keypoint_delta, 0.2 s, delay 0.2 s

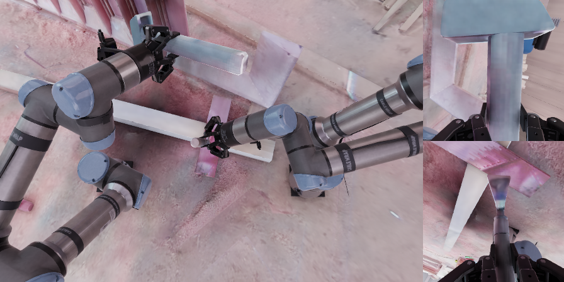R -31 819 247, -66 75 4, 23 25 -94, 25. L -97 565 435, 54 44 72, 0 -86 52, 48. Camera 1109, -1 96 29, 100 1 0

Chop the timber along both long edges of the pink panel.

R511499423518518468519512523 L407506547398613471401533500
